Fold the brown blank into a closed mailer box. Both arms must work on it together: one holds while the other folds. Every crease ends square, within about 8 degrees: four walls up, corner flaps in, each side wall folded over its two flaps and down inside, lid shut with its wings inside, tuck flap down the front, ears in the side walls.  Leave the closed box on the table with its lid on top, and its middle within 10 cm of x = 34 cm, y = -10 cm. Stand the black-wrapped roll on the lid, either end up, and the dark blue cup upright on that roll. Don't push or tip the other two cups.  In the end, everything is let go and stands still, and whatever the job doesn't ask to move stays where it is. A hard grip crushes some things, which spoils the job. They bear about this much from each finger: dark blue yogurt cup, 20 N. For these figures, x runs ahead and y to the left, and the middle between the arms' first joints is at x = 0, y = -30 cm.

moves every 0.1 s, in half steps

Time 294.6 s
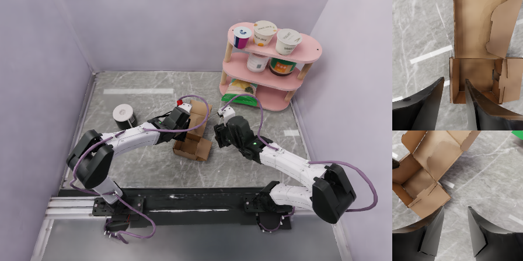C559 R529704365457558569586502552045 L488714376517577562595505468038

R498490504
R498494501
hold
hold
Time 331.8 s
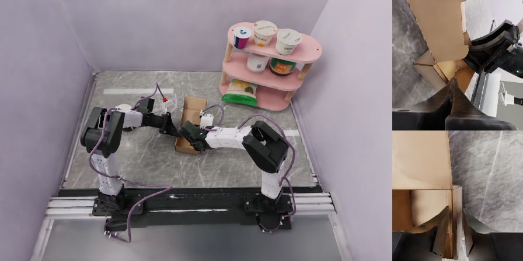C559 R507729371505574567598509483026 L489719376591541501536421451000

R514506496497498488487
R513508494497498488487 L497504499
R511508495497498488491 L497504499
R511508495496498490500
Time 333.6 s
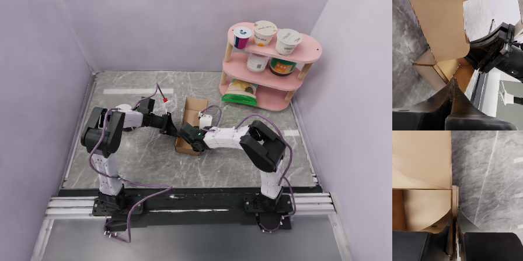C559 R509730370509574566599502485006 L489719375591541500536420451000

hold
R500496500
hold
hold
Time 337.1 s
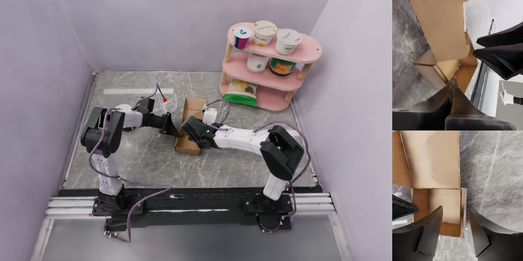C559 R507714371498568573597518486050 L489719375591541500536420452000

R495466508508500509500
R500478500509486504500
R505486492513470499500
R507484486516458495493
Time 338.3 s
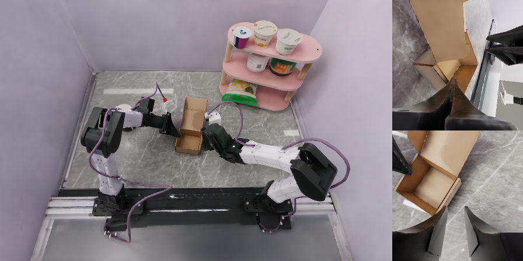C559 R515712364463559572591506541033 L489719375591541500536420452000

R475474487521436503500
R469478492519436511495
R462480493518436517500
R456478495517436523495
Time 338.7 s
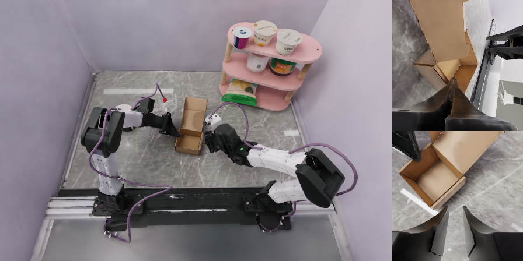C559 R517713362447556564578503563028 L489719375591541500536420452000

R451476494517434527500
R448472493518432529500
R447472491519432530500
R448476488518430529495
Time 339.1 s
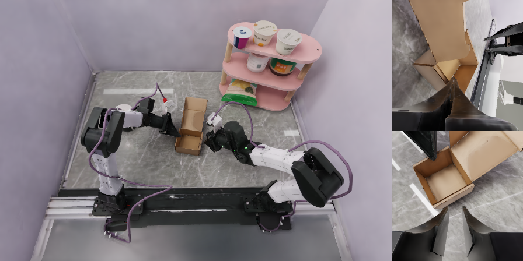C559 R515713363428548551560506580025 L489719375591541500536420452000

R451480484518430529495
R453478482518430529494
R455476479519430530500
R457476478519430530500
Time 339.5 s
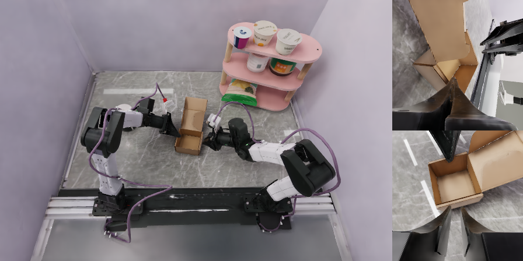C559 R512715363414539532538508592019 L489719375591541500536420452000

R459476476519430530500
R465470482518446524500
R468462487516460521500
R471456495516474518500
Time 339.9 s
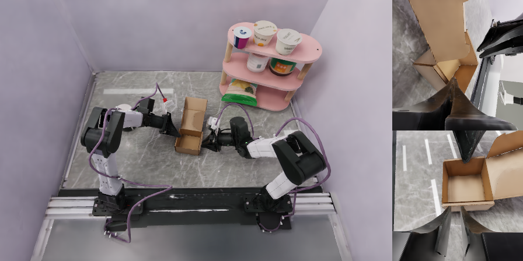C559 R510716360407533515518508598019 L489719375591541500536420452000

R477458501514480515500
R481466503510486512500
R483470504509488511500
R486474504508490509500
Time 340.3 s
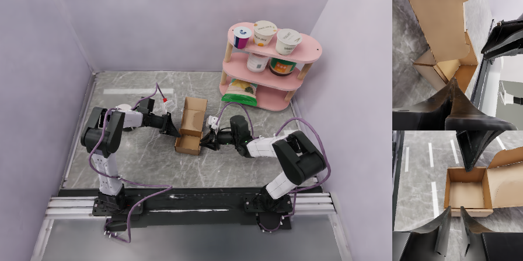C559 R508713360405528512513504599019 L489719375591541500536420452000

R491486501503494505500
R497496499
hold
R500504500
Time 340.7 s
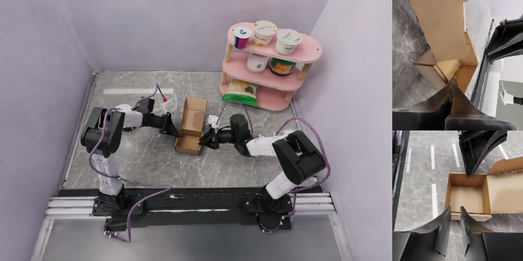C559 R507711360404526509510502599019 L489719375591541500536420452000

R501504502
R501504502
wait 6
R498514501
R495526503
R492534505
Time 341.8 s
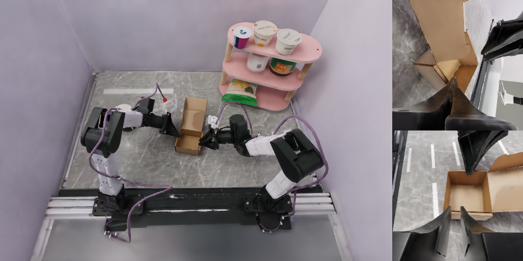C559 R507714361404527510511504599019 L489719375591541500536420452000

R489534505503504501500
R490520504505502504500
R493510500508502505500
R496508493
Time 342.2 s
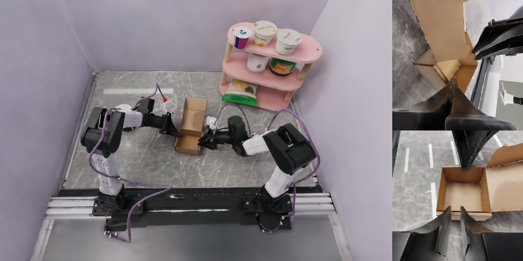C559 R507718363404527512513503599019 L489719375591541500536420452000

R497512488
R498516485
R499518484
R498518482
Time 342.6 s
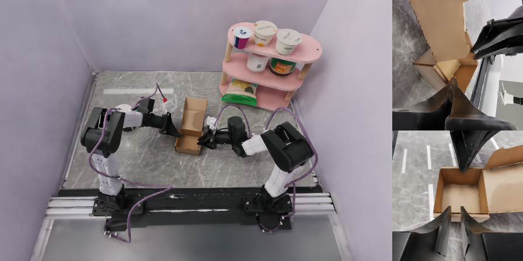C559 R506718364404525513513501599019 L489719375591541500536420452000

R501516480
R500516478494498499500 L499488503504498500500
R502516477493498497500 L499472506511498498500
R502516477493498497500 L500456507515498498500
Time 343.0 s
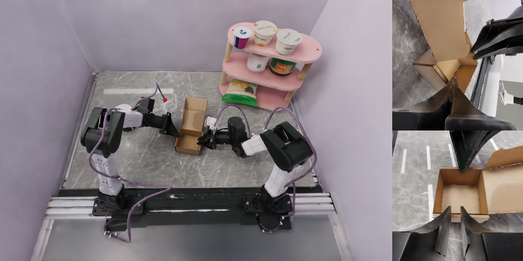C559 R506719364404525513513500599019 L489719375591541501536421451000

R501516480493498497500 L501442509519498497500
R500510486 L504434510520500494500
R501510487 L506424510522502490500
R502510489 L509424511522502490514
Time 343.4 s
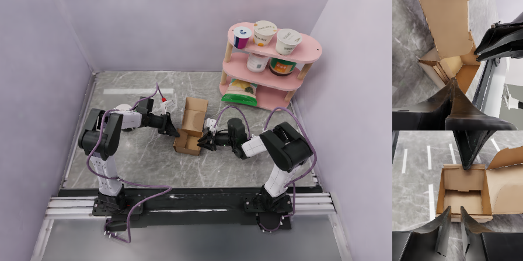C559 R506719363404525512513501599019 L487719376589546505543424451000

R502510492 L512422511523500492506
R503510493 L516418514527494502508
R503508493 L520420516529486512500
R503508493 L527414516531482518509
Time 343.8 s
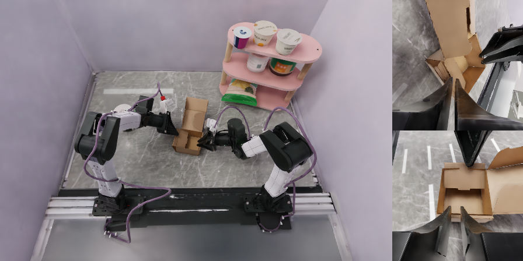C559 R506719363404525512513501599019 L487718378582555514553433448008

R503508493 L530412517533478522506
R503508493 L526414522531474523510
R501506494 L522420524528470522507
R501506494 L522420526528468522511
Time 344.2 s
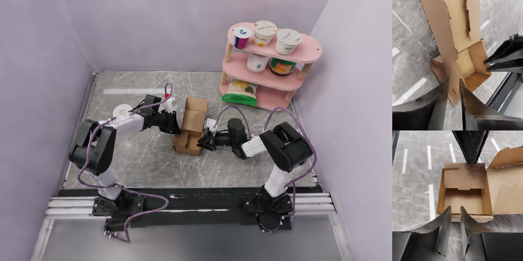C559 R506719363404525512513501599019 L488716379567569530572453448020

R501506494 L524416530528468522507
R502506496 L537408536527468516513
R502506496 L548398545528466511509
R501506494 L573394555518462495520
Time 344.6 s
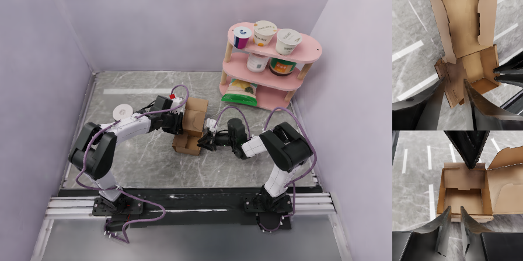C559 R506719363404525512513501599019 L489716380546578542586473456035

R502506496 L586400557510462482515
R502506496 L592412555502464473511
R502506496 L574428541498474471500
R502506496 L569430530498478471514
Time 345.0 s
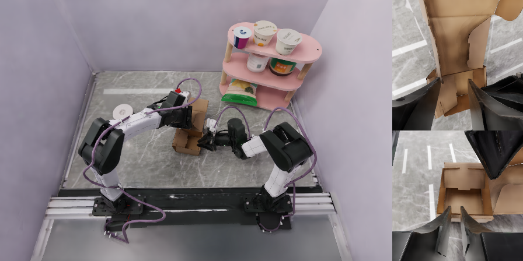C559 R506719363404525512513501599019 L496714386537580548592475470049

R502506496 L569424527499484469514
R501504497 L577418527503486467510
R501504497 L577418527503488467500
R501504497 L571420521503490467500
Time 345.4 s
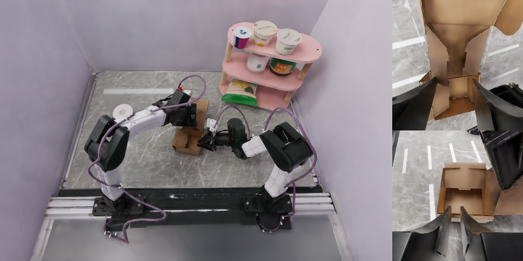C559 R506719362404525512513501599019 L500714389533581549594474479061

R501504497 L566420522505492466500
R501504497 L565420520506494468500
R501504497 L567420519506494468500
R501504497 L568420521506494468500
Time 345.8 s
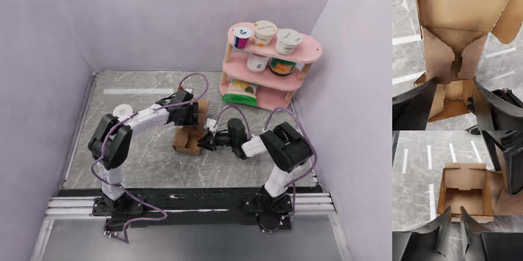C559 R506719362404525512513501599019 L502714390532581549595472484061

R501504497 L563420517507498470500
R501504497 L556420517507500470500
R501504497 L551422513508502471500
R501504497 L549422514509502470500
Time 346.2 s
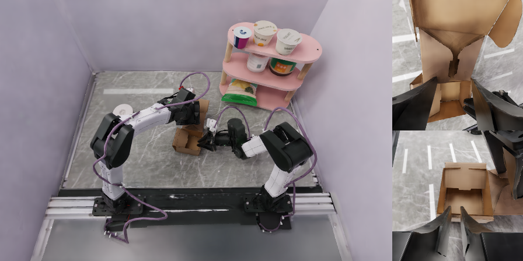C559 R506719362404525512513501599019 L503714390531582548595472486061

R501504497 L549422514509502470500
R501504497 L549422514509502470500
R501504497 L548426512511504472500
R501504497 L540438507509504477500
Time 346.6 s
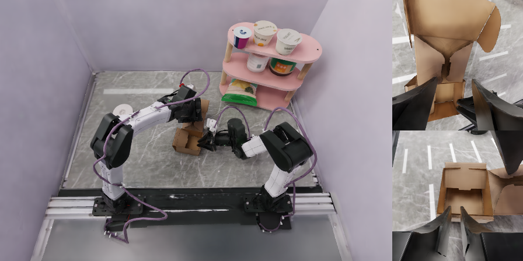C559 R506719362404525512513501599019 L506709392536579550593466487061

R501504497 L527456502506504484500
R501504497 L514466500505504490500
R501504497 L504474502505502492500
R501504497 L500482504505502497500
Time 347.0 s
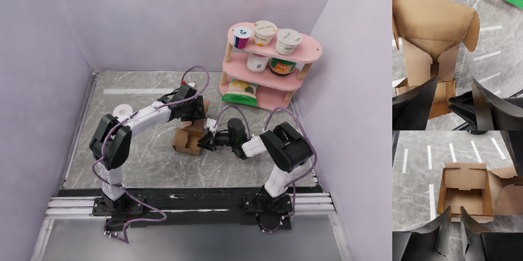C559 R506719362404525512513501599019 L510704392541575551591461485061

R501504497 L498492504
R501504497 L495504503
R501504497 L494508502
R501504497 L494508502
R501504497 L494508502
R501504497 L494508502
R501504497 L496508500
R501504497 L497508499
R501504497 L499506498
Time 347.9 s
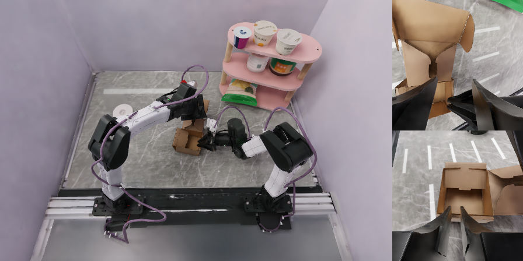C559 R506719362404525512513501599019 L510703392542574552590460484061

R501504497 L497506499
R501504497 L497506499
R501504497 L476502482505500516506
R501504497 L457498466511500531506
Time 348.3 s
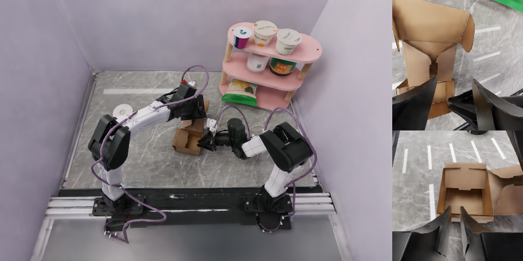C559 R506719362404525512513501599019 L509703392541574553591462483064

R501504497 L434498452516500544510
R501504497 L419502440519500552506
R501504497 L411524443517498553509
R501504497 L410544456512496552506
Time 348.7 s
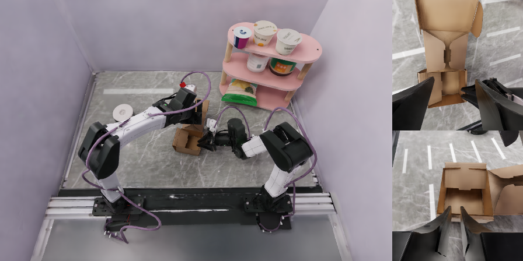C559 R506719362404525512513501599019 L501700385529575560596481478075

R501504497 L423552469506494543500
R501504497 L433552477504496536505
R501504497 L444544476505496530500
R501504497 L452536476505498526500
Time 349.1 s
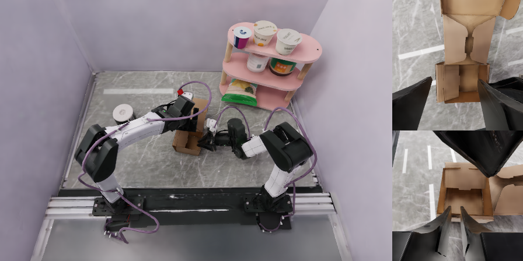C559 R506719362404525512513501599019 L493708382516577561598497479081

R501504497 L462526482506498520500
R501504497 L474516488506498513500
R501504497 L481518493505498508500
R501504497 L487520494504498507500
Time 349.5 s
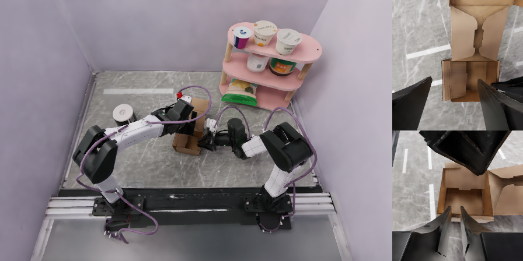C559 R506719362404525512513501599019 L490710381512577562598502479081

R501504497 L490524495503498505500
R501504497 L491526494503498505500
R501504497 L491528494
R501504497 L491526494
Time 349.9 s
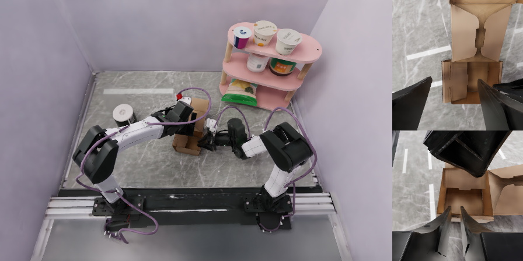C559 R506719362404525512513501599019 L490711381512576563598502478081

R501504497 L491522494
R501504497 L491520494
R501504497 L490518492499496506500
R501504497 L490520492499496506500
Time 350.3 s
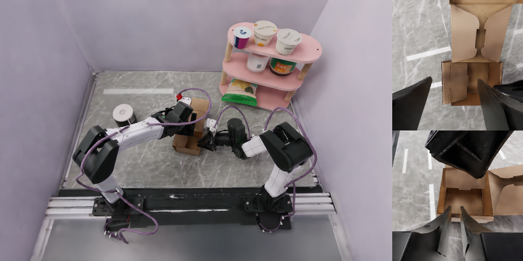C559 R506719362404525512513501599019 L490712381512576564598502479081

R501504497 L492518491499498506500
R501504497 L494514494
R501504497 L496508498
R501504497
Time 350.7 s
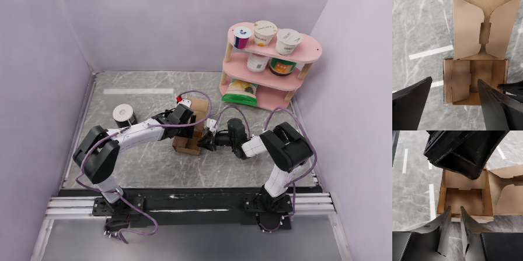C559 R506719362404525512513501599019 L489714380510576564598505479081

R501504497
R501504497
R501504497
R501504497
R501504497
R501504497
R501504497
R501504497 L502516499
R501504497 L503530498
R501504497 L503544498498498501500
R501504497 L505552497
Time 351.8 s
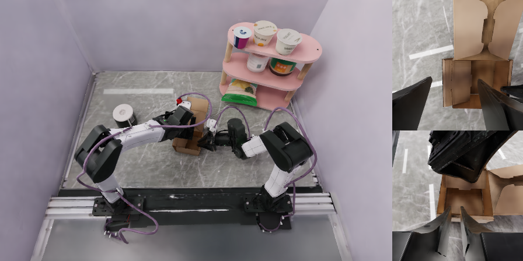C559 R506719362404525512513501599019 L488718380509577563598505479081

R501504497 L508548497
R501504497 L509540499
R501504497 L510528501
R501504497 L509516504502496496500
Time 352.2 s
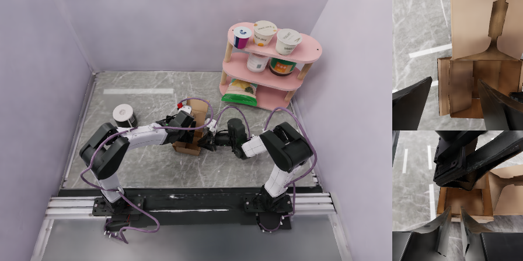C559 R506719362404525512513501599019 L489724379509577563598506479081

R501504497 L508508502
R501504497 L510502501502498496493
R501504497 L513500499502498499493
R501504497 L517500496502500499486
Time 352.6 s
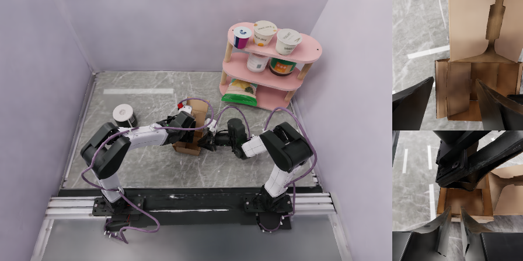C559 R506719362404525512513501599019 L490725380509577564598505480074

R501504497 L518500495500498500491
R501504497 L521498496500498500485
R501504497 L521494499502498499491
R501504497 L518490503502498499494
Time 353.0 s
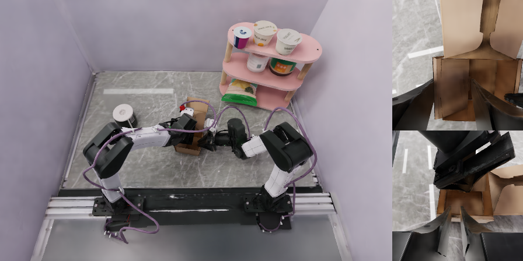C559 R506719362404525512513501599019 L491726378509577563598506480058

R501504497 L515486505
R501504497 L513486509
R501504497 L513486509
R501504497 L513486509
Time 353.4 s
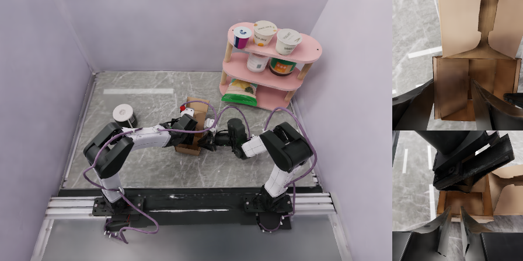C559 R506719362404525512513501599019 L492726378509577563598505480058

R501504497 L513484509
R501504497 L510486505
R501504497 L503494501
R501504497
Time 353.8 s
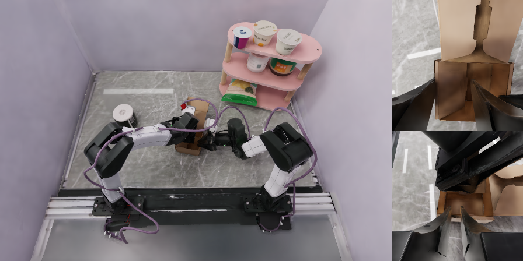C559 R506719362404525512513501599019 L493724379509576564598505481058

R501504497
R501504497
R501504497
R501504497
R501504497
R501504497
